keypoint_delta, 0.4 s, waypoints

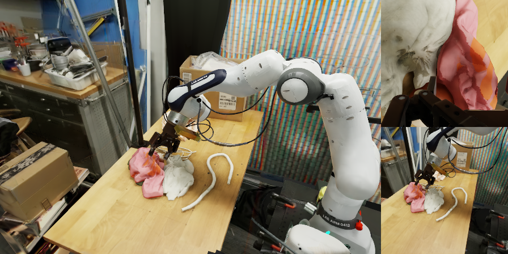R -144 683 830, -50 77 -40, -62 -64 -46, 83. Camera 784, 0 54 84, 100 0 0

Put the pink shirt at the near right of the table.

R476530487499499502501499498
